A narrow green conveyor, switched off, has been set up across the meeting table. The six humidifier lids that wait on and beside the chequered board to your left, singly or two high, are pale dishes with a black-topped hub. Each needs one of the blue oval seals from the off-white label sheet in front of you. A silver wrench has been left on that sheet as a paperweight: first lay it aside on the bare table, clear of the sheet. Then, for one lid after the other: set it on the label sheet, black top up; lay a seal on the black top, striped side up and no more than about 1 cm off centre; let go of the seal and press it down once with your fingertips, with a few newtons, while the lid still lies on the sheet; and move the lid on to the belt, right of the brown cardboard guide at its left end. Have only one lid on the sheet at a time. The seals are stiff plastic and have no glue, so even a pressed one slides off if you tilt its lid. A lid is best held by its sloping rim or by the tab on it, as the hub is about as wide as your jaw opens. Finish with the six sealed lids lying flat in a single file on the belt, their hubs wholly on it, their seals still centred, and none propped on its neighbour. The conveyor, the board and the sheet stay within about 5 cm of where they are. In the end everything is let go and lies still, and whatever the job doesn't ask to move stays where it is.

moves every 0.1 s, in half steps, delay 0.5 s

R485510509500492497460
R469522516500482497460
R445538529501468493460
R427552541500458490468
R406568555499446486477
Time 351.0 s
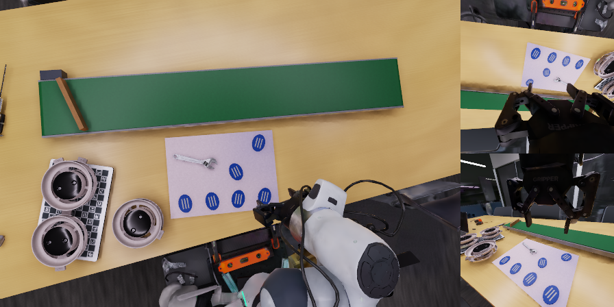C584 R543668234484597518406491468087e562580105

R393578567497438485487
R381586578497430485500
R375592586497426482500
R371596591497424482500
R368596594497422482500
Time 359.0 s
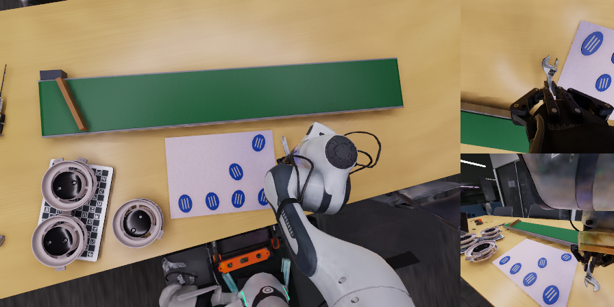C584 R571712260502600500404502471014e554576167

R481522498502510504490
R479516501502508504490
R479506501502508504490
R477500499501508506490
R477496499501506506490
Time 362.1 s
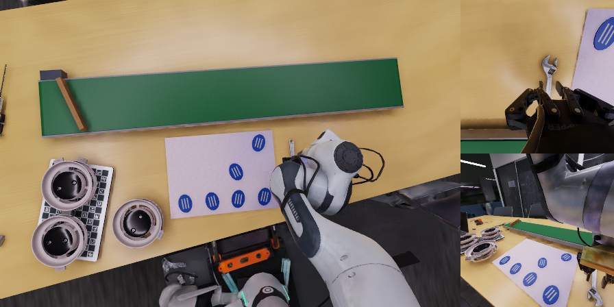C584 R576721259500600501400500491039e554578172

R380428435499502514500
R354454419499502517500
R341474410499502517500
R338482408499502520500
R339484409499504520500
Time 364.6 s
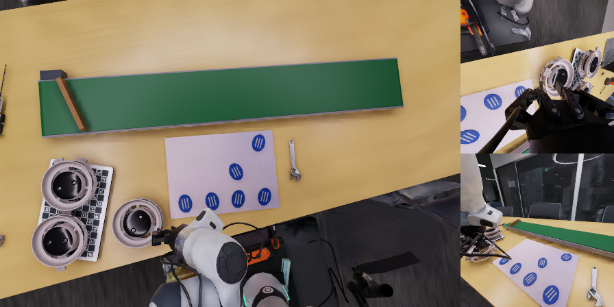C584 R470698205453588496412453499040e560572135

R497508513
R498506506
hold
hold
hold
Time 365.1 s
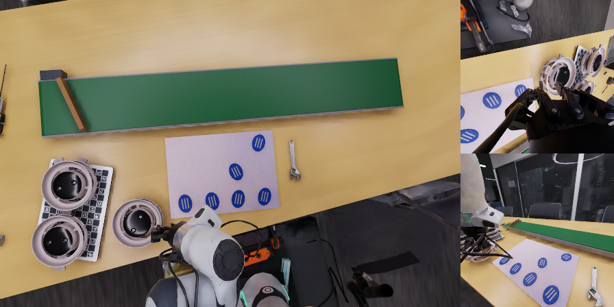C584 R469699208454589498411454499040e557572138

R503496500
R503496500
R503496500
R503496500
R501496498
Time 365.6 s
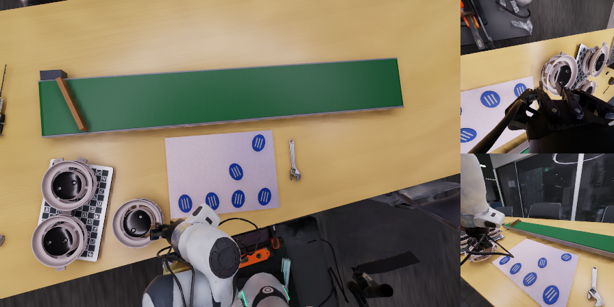C584 R469700209454589498411454498040e555571139

R501496498
R500496497
R501498496
R501498496
R503500497
R503500497
R504502495
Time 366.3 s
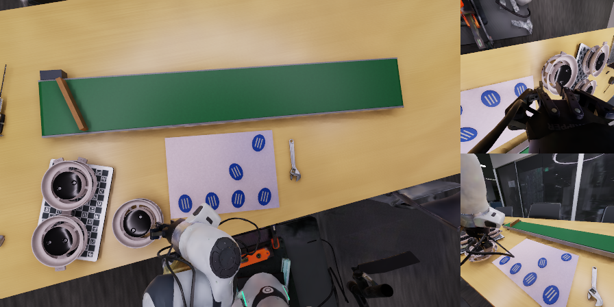C584 R469700209454589499411454498040e555571139

R504502495
R497516495
R489530494
R483542496
R476552498
R475552505
R475546511
R479532516
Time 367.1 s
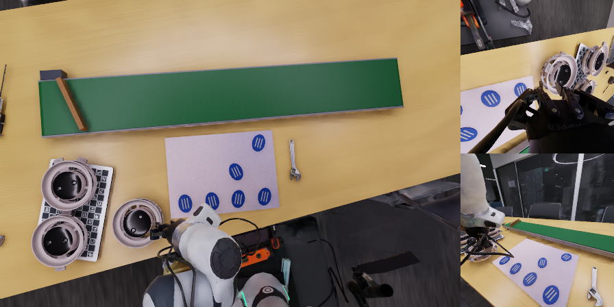C584 R469700209454589499411453499040e554571139

R483522517
R486514517
R487510515
R489508514
R491508514
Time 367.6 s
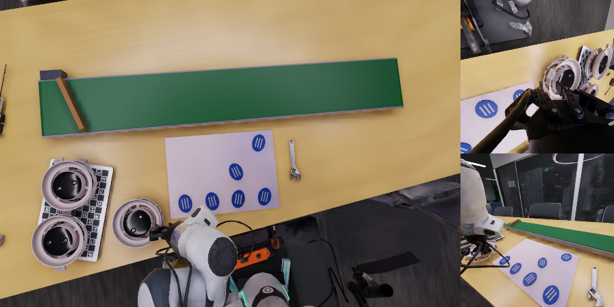C584 R467706206453588497412453499040e550571143

R493510512
R495508509
R498506506
R499502504
hold
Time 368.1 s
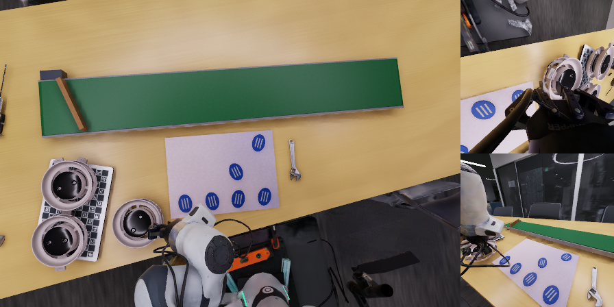C584 R466707207454589498411454499040e548572145

hold
R500496497
R501496496
R501496496
R503496497
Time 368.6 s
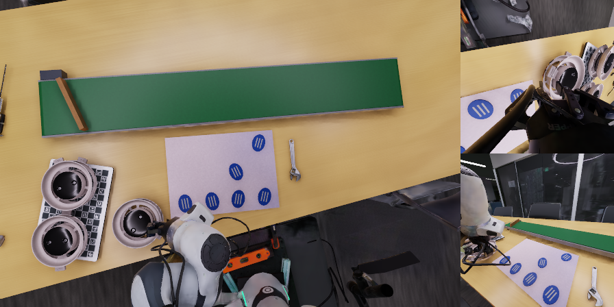C584 R465709209454589499411454498040e546572147

R503496497
R503496497
R503496497
R503498497
R503498497
R503500497
R504500495
R503502497
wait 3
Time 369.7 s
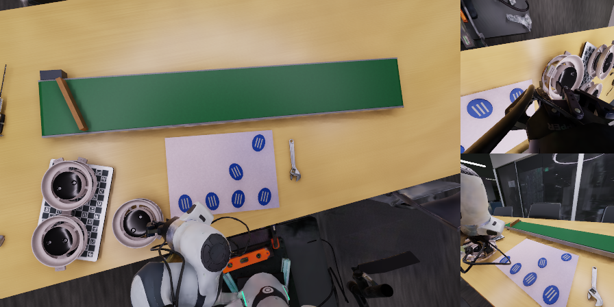C584 R465708209454589499411454498040e546572147

hold
R498500499499500502460
R498500499499500502460
R498500499499500502462
R498500499500498500471
R498500499500498500481
R500500500500498500490
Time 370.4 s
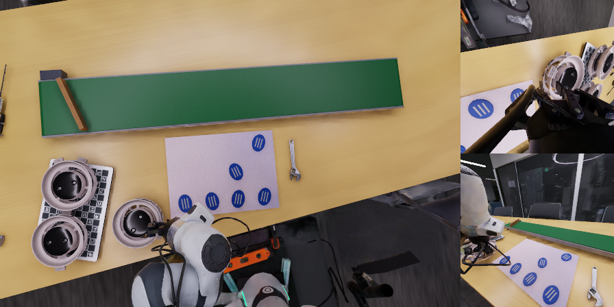C584 R465708209454589499411454499038e546572146

R500482500500500500495
R501462498500500500495
R519446518500500500495
R538434539
R569448570
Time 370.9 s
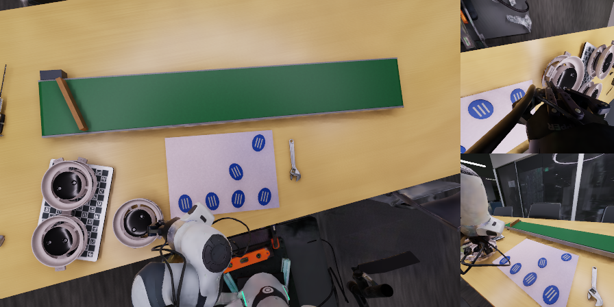C584 R465708209454589499411454499005e547572146

R593466592
R609488610
R613500621
R611508630
R608514636
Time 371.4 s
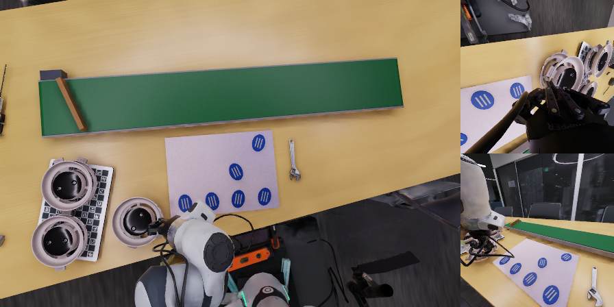C584 R467702212454589499411454496005e550571144

R601520632495496496495
R595524627497496495495
R582530614497496495495
R572536601495496493495
R554546579495496493495
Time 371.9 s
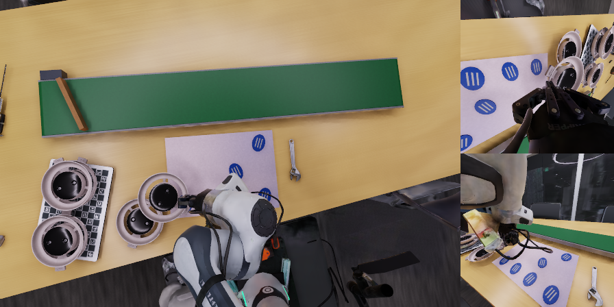C584 R487699231452588501412452499005e554572145

R542554563497496495495
R523554542495496496495
R510552529
R503544521
R502538520
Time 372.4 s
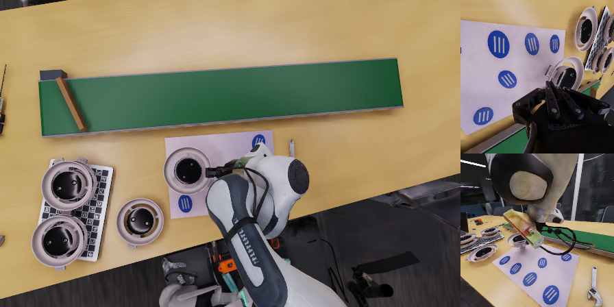C584 R504702250452588501412452499005e550573157

R500532518
R500528518
R500520518
R500514518
R500508518
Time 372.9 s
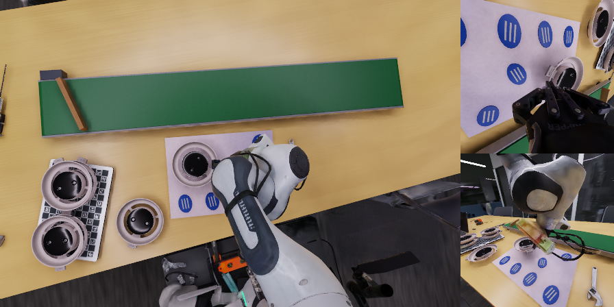C584 R508711254453588499412453498005e545576166

R500506516
R500506513
R501504508
R502504504
hold
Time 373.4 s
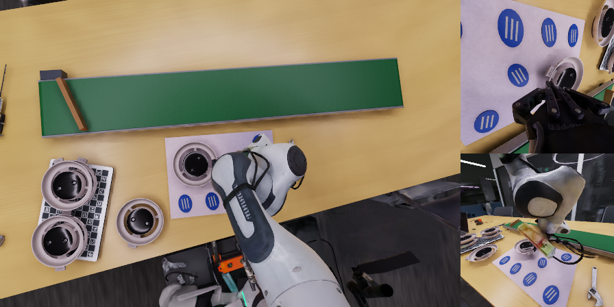C584 R508714255453588498412453498005e543577169

hold
hold
R500500500500500500535
R500500500500500500535
R501500498500500500534
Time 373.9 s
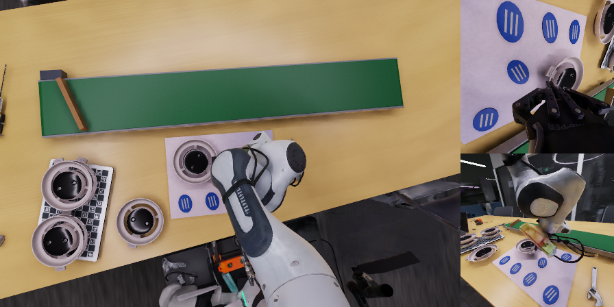C584 R508715257453588498412453498005e542578171

R501500498500500500525
R508484496500500500516
R517466498500500500508
R532446495505488488500
R547426490509476474500
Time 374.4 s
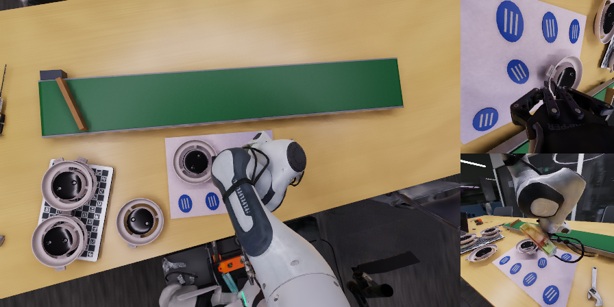C584 R508715257453588498412453498019e542578171

R562428476512466461500
R568436465514462455500
R567476454515458450500
R563514448516456449500
R543548458517462454500
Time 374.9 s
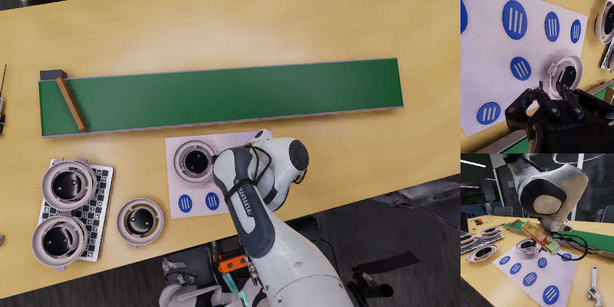C584 R512712258458591498410458492040e544577169

R521570471517466460500
R504568483513478475500
R496564492511490486500
R496542499508496494500
R496522502507498495500
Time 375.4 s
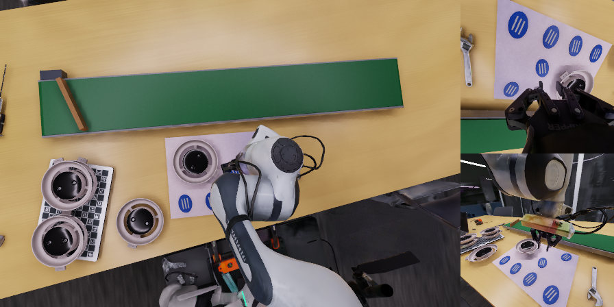C584 R524708254488599497408488463040e548574162

R496506502507500498500
R492496504507500498500
R492494504508500499500
R492494504507500498500
R493494499507500498500
